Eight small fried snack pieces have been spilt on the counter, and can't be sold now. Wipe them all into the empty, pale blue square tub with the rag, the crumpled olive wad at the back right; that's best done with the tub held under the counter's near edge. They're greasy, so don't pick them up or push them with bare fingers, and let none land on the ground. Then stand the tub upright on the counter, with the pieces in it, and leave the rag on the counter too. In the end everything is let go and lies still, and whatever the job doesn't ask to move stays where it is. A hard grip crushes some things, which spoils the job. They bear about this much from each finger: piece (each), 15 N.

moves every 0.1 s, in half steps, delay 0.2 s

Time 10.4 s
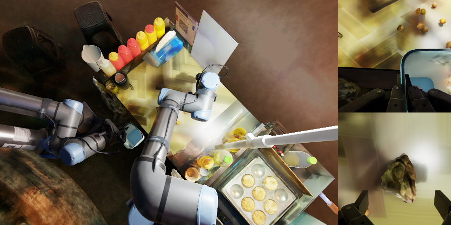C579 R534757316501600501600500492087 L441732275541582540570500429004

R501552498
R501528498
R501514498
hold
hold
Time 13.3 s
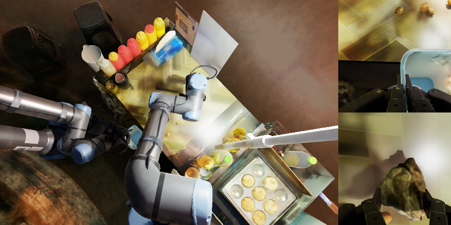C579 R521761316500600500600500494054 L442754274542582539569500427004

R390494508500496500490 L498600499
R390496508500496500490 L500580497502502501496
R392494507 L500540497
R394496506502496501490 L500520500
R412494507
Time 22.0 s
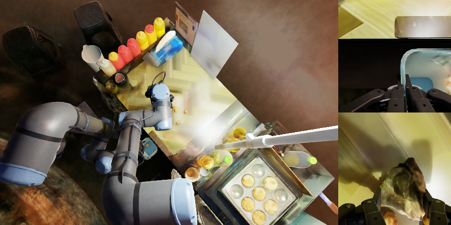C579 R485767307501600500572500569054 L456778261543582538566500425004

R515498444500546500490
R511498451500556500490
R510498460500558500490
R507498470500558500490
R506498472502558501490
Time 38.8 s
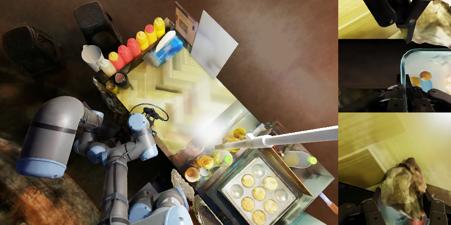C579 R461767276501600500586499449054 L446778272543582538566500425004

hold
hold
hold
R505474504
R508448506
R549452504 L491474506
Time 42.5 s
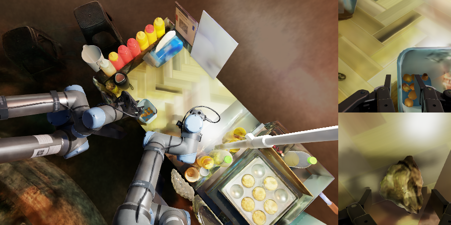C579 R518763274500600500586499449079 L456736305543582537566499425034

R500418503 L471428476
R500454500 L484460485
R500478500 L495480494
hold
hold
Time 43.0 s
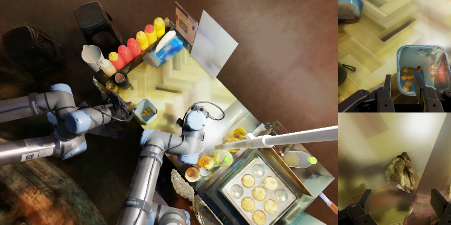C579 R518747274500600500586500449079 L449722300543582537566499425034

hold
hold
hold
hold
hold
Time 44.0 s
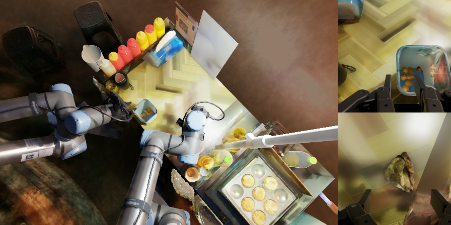C579 R518746274500600500586500449079 L450722300543582537566499425034

hold
hold
hold
hold
hold
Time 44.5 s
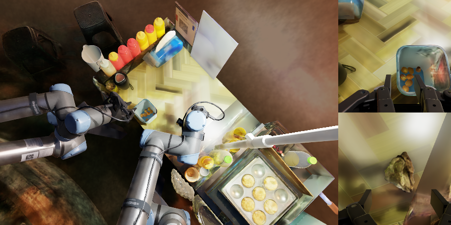C579 R518746274500600500586500449079 L450722300543582537566499425034

done
